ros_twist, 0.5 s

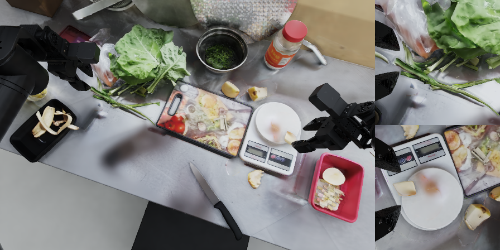R 510 -181 96, 10 22 -97, 92 -40 0, 60. L 484 539 77, 11 -8 -99, -97 -24 -9, 38. Camera 234 96 771, 28 9 -95, 32 -95 0

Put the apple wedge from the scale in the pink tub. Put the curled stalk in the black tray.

right_twist: {linear: {x: 0.000, y: -0.001, z: 0.001}, angular: {x: 0.00, y: 0.00, z: 0.00}}
right_gripper: {position: 0.060}
left_twist: {linear: {x: 0.001, y: 0.091, z: -0.020}, angular: {x: 0.34, y: 0.04, z: -0.31}}
left_gripper: {position: 0.037}
